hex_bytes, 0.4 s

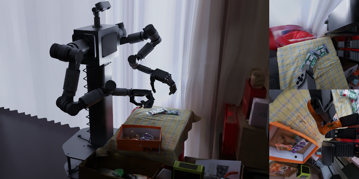R 59 756 1708, 11 98 -19, -99 13 9, 0, tips -63 -92 106, -61 -97 122, -34 -105 112, -6 -90 63. L 203 728 1972, -10 99 2, 99 10 -11, 97, tips -59 61 142, -81 169 130, -60 196 128, -11 105 32. Camera 897, 0 34 94, 100 0 0

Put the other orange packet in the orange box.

D4096190369A89DA66FFF8008008008008008008008008008008008008008008008008008003C8800800800800800800800800800800800800
